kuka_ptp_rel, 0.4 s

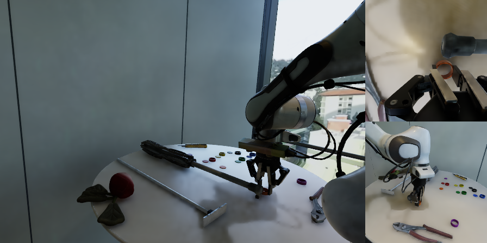R joints -33 -30 4 -160 1 130 56, 300 -166 20, -3 2 -100, 100 6 -3, 32. Camera 18 470 347, 74 -66 -16, -66 -75 4

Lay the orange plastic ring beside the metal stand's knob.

PTP_REL {A1 -0.04, A2 0.07, A3 -0.16, A4 0.12, A5 0.26, A6 -0.09, A7 -0.16}
GRIP(75.9)
